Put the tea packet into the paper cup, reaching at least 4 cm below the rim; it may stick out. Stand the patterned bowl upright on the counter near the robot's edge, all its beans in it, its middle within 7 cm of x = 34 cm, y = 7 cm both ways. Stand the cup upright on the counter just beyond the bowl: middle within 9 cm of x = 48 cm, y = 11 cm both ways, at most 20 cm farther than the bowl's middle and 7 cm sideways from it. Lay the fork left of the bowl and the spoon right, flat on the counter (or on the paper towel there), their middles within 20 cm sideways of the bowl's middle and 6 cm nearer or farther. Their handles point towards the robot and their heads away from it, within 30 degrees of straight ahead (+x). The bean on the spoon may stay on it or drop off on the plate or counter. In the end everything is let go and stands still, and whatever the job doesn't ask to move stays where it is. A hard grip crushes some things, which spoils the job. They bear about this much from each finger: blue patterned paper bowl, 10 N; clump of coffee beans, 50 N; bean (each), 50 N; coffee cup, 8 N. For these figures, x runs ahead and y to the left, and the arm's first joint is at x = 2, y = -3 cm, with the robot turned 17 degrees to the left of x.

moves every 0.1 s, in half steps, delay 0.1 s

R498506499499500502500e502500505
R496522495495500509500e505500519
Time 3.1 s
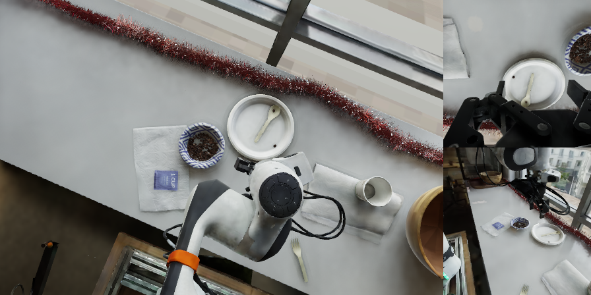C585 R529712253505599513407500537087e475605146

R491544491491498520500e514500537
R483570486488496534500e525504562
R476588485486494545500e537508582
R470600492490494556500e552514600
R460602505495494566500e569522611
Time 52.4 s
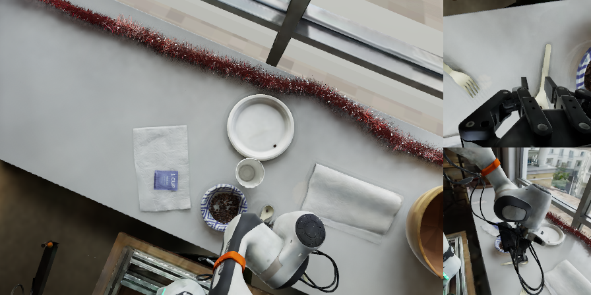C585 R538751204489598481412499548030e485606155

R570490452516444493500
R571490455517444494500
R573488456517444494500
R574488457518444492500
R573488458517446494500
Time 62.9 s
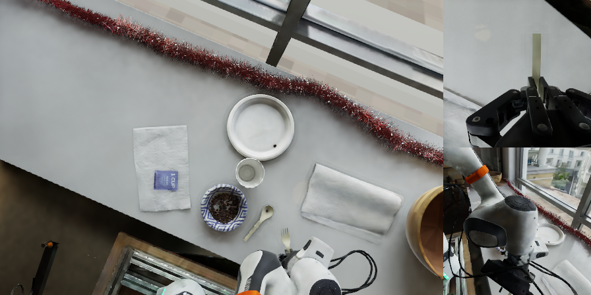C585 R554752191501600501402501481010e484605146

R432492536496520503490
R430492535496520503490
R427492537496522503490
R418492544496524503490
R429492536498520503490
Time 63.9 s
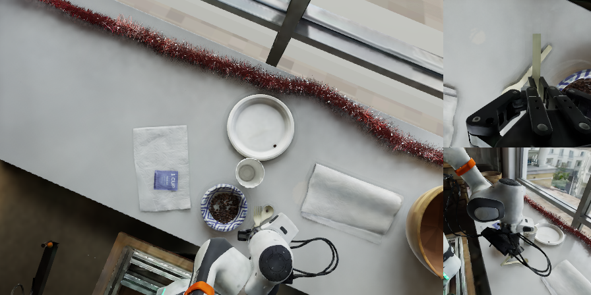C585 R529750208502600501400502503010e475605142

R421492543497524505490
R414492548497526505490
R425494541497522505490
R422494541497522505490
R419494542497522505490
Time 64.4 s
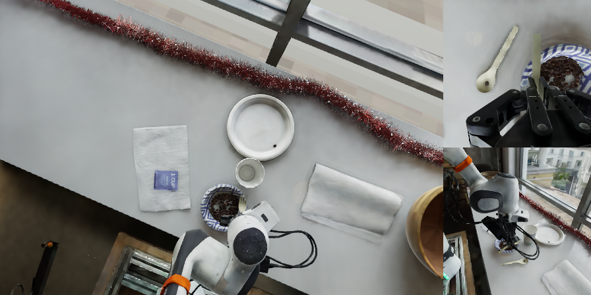C585 R517749217502600502401502514010e472605142

R412494547495524504490
R425494541495520504490
R423492544495522504490
R422492550494524506490
R413490557494524506490
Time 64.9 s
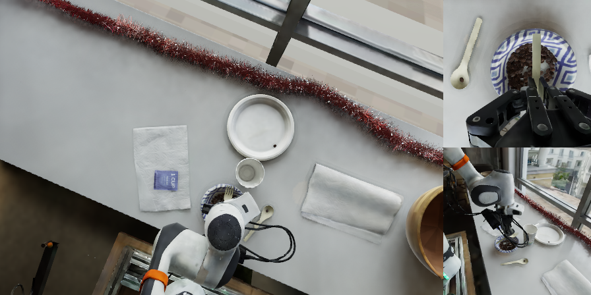C585 R504748224502600502403502525010e470605143

R424494550494520506490
R423498553494522506490
R421504557493526508490
R429508550493524508490
R439522553492526510490
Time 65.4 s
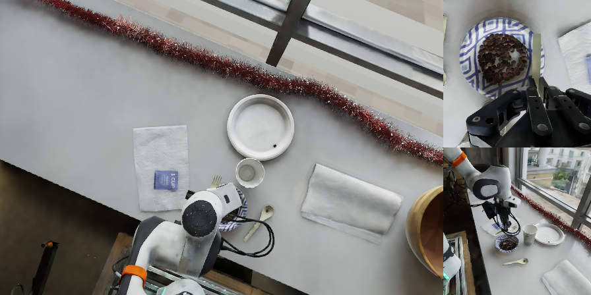C585 R492746233503600504407502536010e468605145

R448534556491530509490
R462552561492536510490
R471564564493538508490
R482570561494536506490
R490564551493528505490
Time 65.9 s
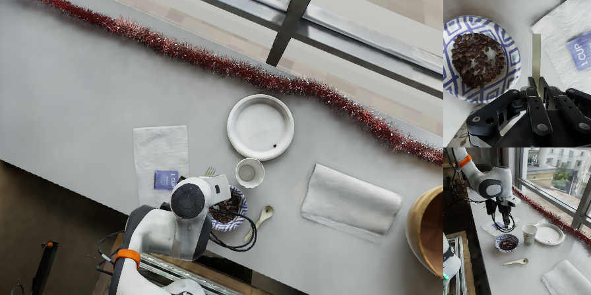C585 R486750240502600503414500552010e470605154

R491560541494520506490
R491554532495514504490
R491550525495510504490
R489546519496508503490
R489542519496506503490
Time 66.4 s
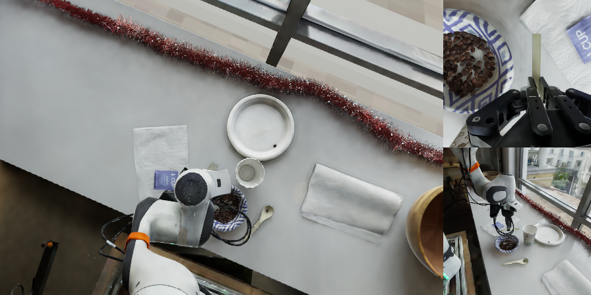C585 R486757244501600502420500560010e476607166

R490538517496506503490
R490538517496506503490
R493536517496506503490
R494532515496506503490
R494526515496504503490
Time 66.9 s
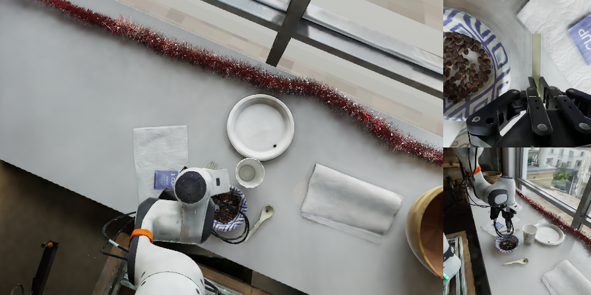C585 R486761245501600502420500561010e478608170

R495522513496504503490
R495520513496504503490
R496518511496504503490
R496518511496504503490
R497518510
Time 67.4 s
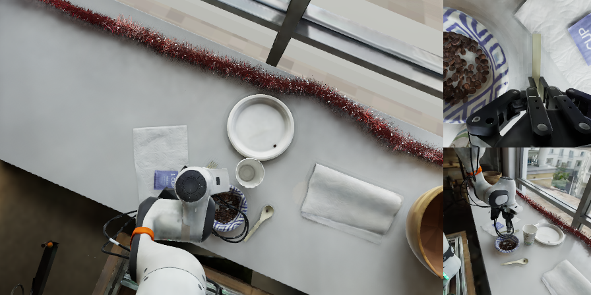C585 R486762245501600501421500561010e478608171

R496514507
R497508505
R496502503
hold
R496500500
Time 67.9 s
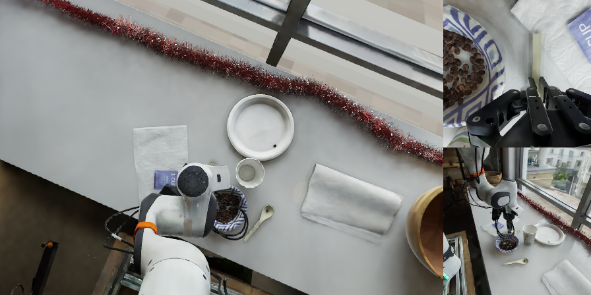C585 R486764247500600500422499562010e480610175

R497500498
R497500498500500500514
R497500498500500500514
R497500496500500500514
R499498497500500500505
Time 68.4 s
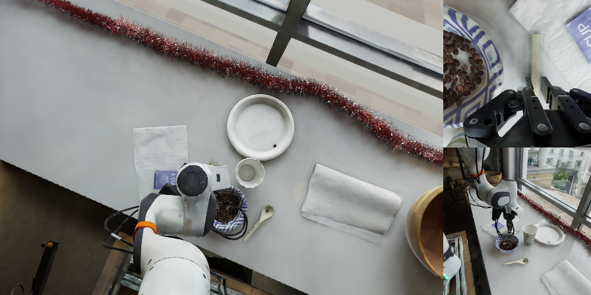C585 R485764247499600500422500562021e480610175

R503496499
R503496499
R503496499
R503496499
R503496499
R501496498
R500496500
R500496500
R500496500
R500496500
R501496498
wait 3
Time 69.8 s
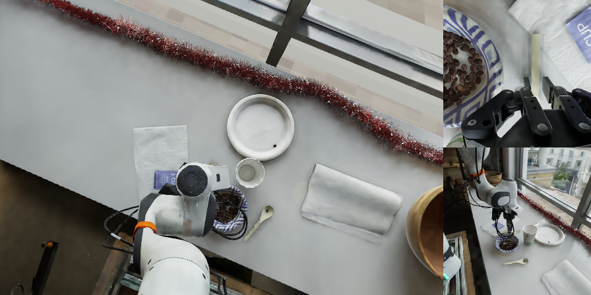C585 R485764247500600500422499562024e480610175

R500500496
R500500496
R500500496
R500500496
R500500496
R500500496
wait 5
R497464501497502501500
R496426500496506503500
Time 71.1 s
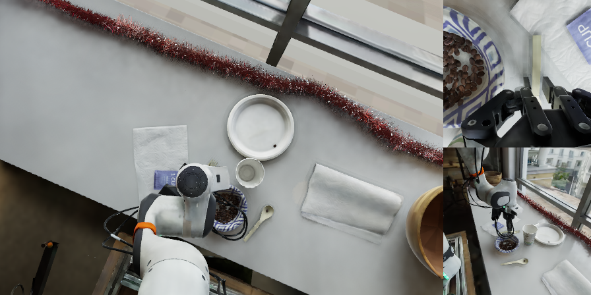C585 R485764246499600500422499563024e479609173

R488422498489520508500
R482428499486532513500
R477450501481540517500
R475470504480544519500
R474482506481548522500
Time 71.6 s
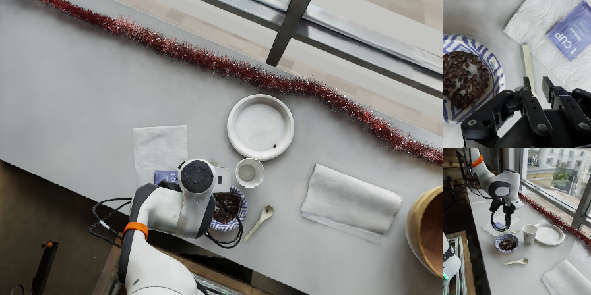C585 R482753244492599494432499573024e475606164

R475488509480550523500
R476490507481552526500
R476490510481552526500
R478490511483552527500
R478490511483552527500
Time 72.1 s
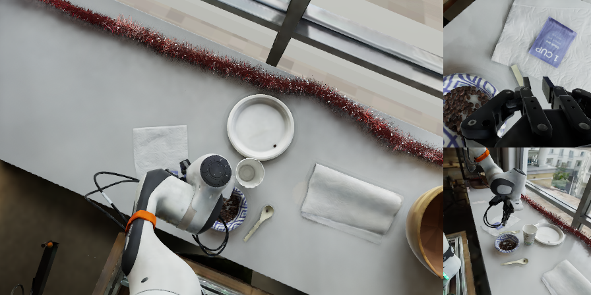C585 R477749243473596490456498590024e475606164

R478492511484552528500
R481492510486550529500
R487496511488538521500
R491496509490534517500
R489496508490534517500
